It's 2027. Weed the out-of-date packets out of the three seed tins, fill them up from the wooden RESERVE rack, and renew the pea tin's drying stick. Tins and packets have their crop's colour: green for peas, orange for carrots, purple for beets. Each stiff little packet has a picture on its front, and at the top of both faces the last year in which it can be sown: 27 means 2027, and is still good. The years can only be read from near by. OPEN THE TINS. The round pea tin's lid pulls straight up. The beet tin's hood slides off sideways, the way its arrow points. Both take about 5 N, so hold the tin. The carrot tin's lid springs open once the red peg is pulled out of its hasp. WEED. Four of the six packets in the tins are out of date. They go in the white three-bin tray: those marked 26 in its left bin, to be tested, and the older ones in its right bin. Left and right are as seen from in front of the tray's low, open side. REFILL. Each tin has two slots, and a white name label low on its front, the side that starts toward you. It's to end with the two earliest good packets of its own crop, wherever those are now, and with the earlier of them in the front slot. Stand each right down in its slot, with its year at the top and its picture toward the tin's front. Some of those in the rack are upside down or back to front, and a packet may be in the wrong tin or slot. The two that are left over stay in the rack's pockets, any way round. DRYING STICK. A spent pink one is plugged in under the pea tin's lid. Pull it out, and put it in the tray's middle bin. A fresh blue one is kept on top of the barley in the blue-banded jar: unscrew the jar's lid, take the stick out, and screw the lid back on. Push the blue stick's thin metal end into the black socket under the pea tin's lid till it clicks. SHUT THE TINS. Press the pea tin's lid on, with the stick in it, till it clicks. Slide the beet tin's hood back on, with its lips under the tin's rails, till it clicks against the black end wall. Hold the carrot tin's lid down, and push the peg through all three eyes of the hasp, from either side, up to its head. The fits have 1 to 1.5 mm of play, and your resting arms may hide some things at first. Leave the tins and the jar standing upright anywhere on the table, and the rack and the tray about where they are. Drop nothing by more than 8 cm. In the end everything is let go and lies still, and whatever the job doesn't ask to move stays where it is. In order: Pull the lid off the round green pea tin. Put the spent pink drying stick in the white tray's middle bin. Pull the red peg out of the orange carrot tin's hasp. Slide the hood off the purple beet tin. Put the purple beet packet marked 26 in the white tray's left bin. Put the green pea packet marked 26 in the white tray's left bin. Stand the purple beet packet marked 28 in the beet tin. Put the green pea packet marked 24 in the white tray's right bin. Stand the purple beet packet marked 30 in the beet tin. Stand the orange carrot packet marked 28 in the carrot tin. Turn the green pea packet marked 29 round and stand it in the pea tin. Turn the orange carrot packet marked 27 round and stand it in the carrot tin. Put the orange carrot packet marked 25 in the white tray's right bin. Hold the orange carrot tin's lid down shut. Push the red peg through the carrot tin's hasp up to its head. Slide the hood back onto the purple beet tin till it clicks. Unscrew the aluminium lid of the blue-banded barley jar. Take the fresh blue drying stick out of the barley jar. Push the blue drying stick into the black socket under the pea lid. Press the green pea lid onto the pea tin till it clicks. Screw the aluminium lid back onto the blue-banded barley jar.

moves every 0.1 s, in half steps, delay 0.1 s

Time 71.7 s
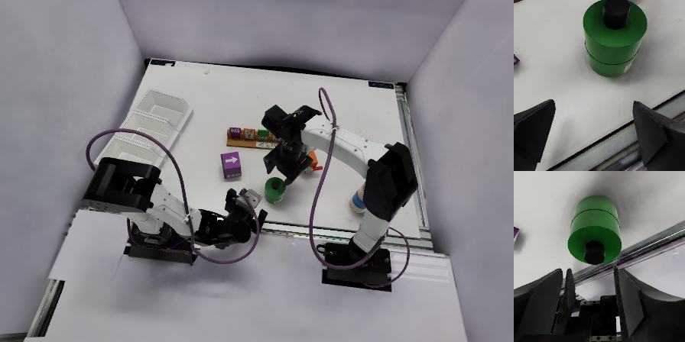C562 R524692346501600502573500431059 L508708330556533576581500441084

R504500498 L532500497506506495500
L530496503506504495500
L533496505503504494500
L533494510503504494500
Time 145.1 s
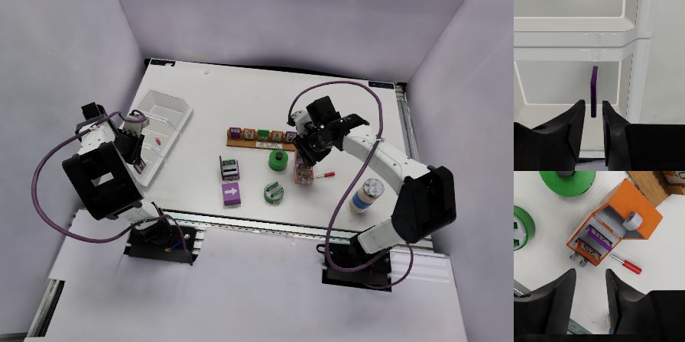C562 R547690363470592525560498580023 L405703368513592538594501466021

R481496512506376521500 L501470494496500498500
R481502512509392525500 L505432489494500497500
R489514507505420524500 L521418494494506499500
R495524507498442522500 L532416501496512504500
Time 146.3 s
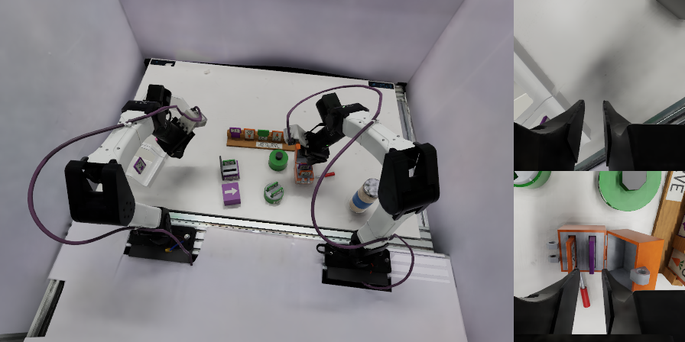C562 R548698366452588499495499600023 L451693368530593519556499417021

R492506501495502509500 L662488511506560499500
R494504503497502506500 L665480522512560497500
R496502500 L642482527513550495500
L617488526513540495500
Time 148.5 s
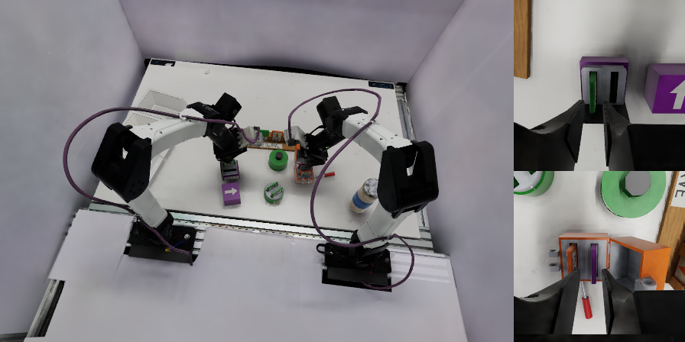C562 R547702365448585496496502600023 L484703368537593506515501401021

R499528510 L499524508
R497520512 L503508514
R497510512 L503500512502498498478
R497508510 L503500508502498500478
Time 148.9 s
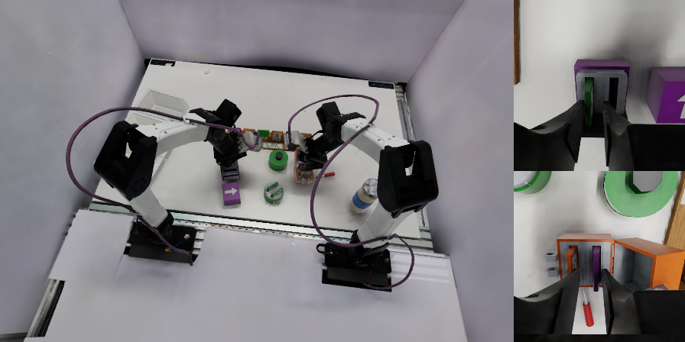C562 R547705365448585498496500600023 L485706369537593507515501401013

R499510508 L501500506500498500487
R499510506 L498500504500498500495
R499508506 L492476499496498502495
R500504504 L489454489494500505495
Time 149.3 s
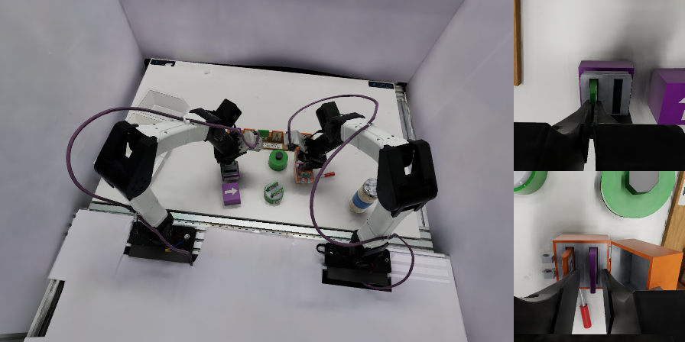C562 R547706366448585498496500600023 L485706369537593507514502401005

L489428489494500505495
L491406493
L491396493
L491390491
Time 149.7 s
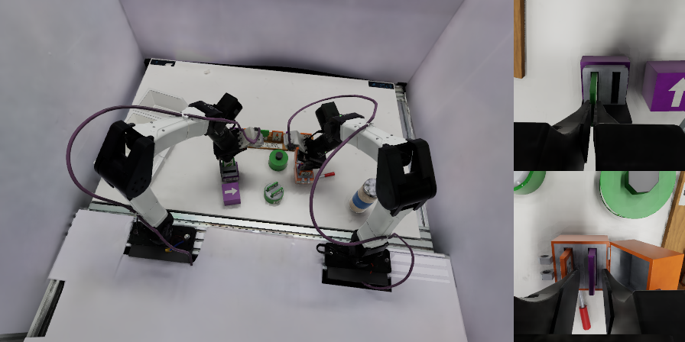C562 R547706366448585498496500600023 L485698369535593504514499401005

L485388494502498500495
L481388496504496500495
L449410495502486500495
L415430495502478502495
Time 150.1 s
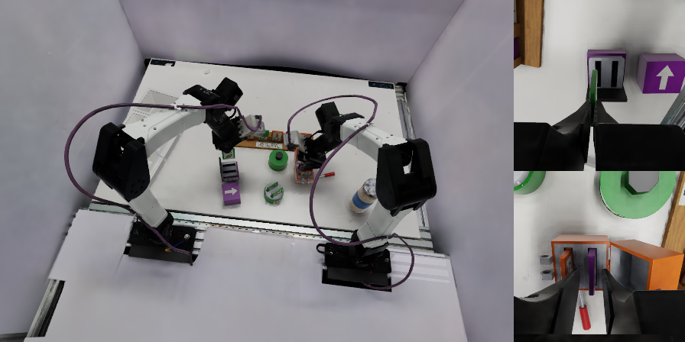C562 R547706366448585498496500600023 L485685370536593506515500401005

L365454495500466504495
L338466493500460504495
L320482489500458504495
L317492484498458504495
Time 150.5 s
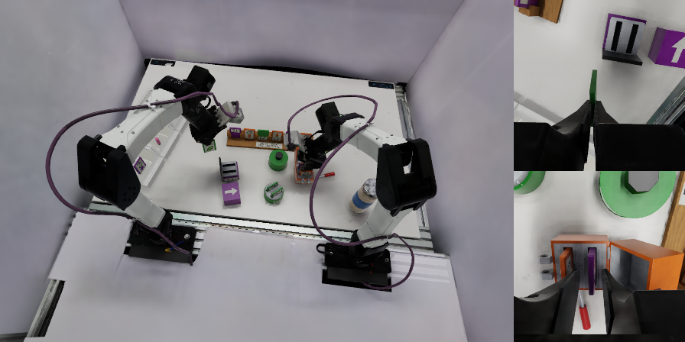C562 R547706366448585498496500600023 L462680372533593515537502407005

L323494485500460502495
L330494486500462500495
L334494488502460498495
L336494488502456496495
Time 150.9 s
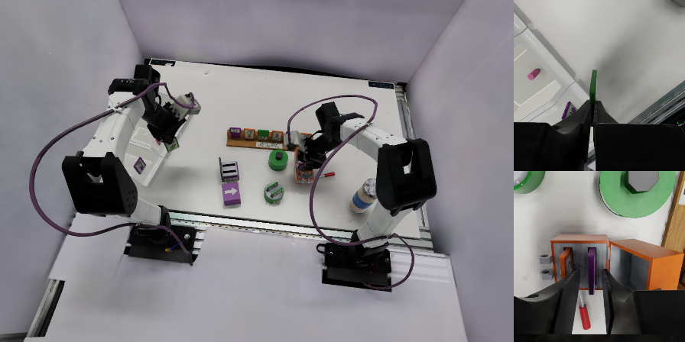C562 R547706366448585498496500600023 L432680373526594524562503421005

L340494489501454494495
L344494493501454492495
L358494503505460493495
L372494510508464495495
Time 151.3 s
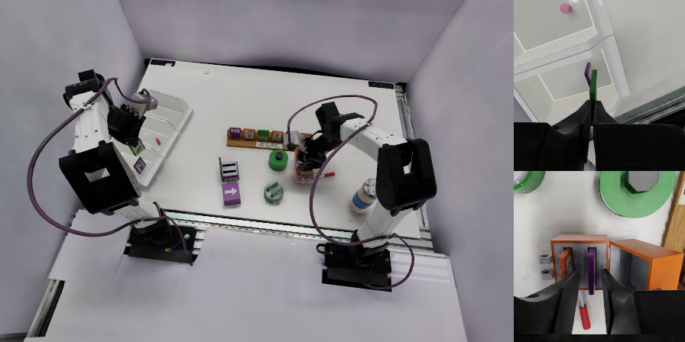C562 R547706366448585498496500600023 L405682372520593529582500443005

L413506509508476497495
L443516510508486497495
L473508511508496499495
L491500507508500499495
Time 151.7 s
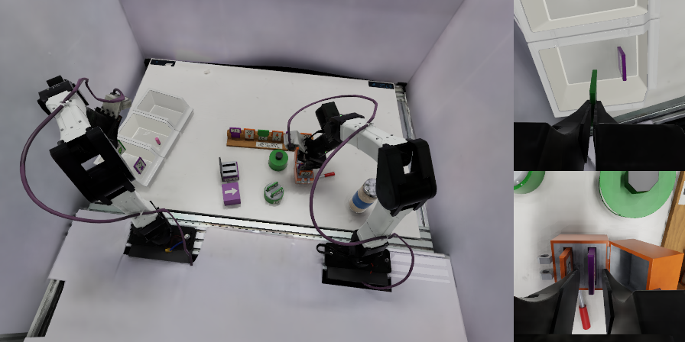C562 R547706366448585498496500600023 L394684372518593532588500453005

hold
hold
L504498498
L504500498
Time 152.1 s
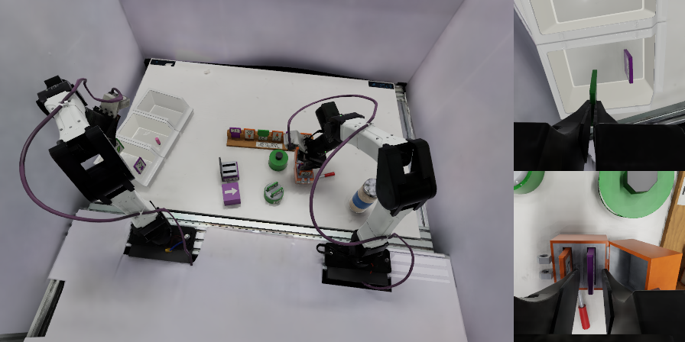C562 R547706366448585498496500600023 L393685373517592534588501452005

L504498496
L502498496
L502496498
L502496498
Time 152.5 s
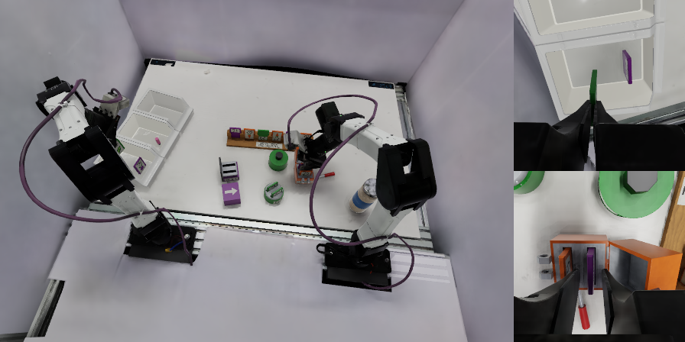C562 R547706366448585498496500600023 L393685373518592535588500453005

L502496498
hold
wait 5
R500500500498500500478
R500500500498500500478
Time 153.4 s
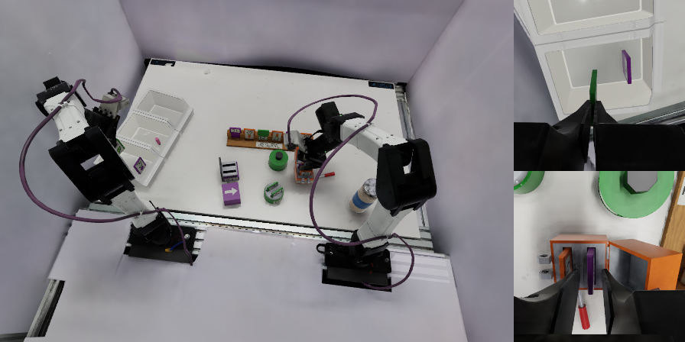C562 R547706366448585498496500600014 L393685373518592535588500452005

R500500500498500500487
hold
R503476490496500498500 L495526507502500504495
R504450481492500497500 L489550513505500506495
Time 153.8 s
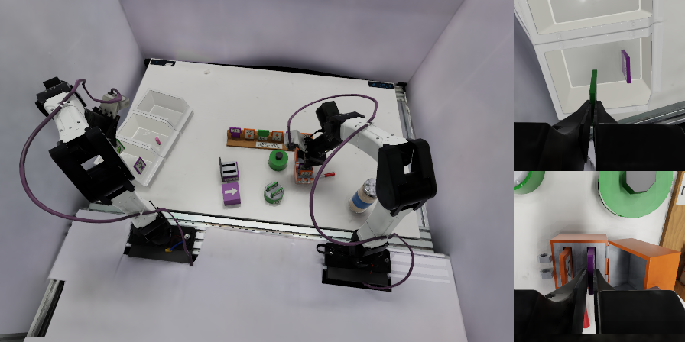C562 R547705366448585498496500600006 L393685372519592535588500452005

R504420483492500497496 L489578513504500504495
R504402483494500499496 L488590515505500506495
R498400486498500500496 L487584513504500504495
R491400491502500500496 L489580511502500502495
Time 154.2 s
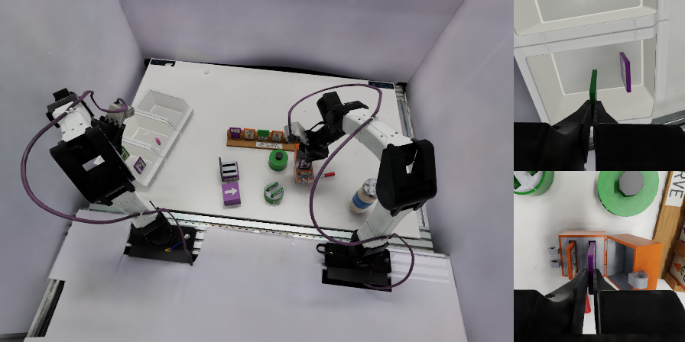C562 R547694367448586496496502600006 L395696371519592534588499452005

R466424484500504500496 L487554513
R439446478494508499496 L488536515
R396470471492508499496 L487522513502498502517
R362480473494508501496 L491516511500498502517
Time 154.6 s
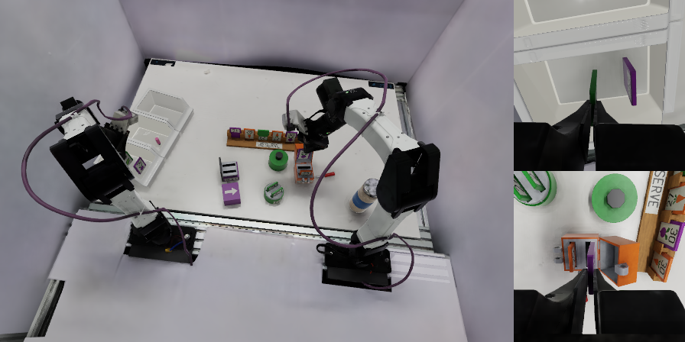C562 R540684367448585497496500600006 L394701371518592535588500452006

R339494479496504500496 L493518507500498500515
R330510488498504500496 L494518505
R330518494500500502496 L502488498496498496500
R335518496502498504496 L509456489491498495500
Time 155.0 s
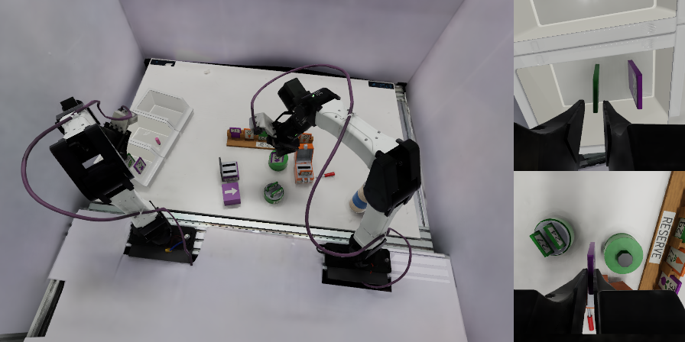C562 R515684362449586493490503599006 L393702372518592535588501452021

R357512499505500506496 L505428493496500498500
R376508503505500506496 L496410504502500502500
R398508501505502506496 L496428504
R408508502503502506496 L502450498
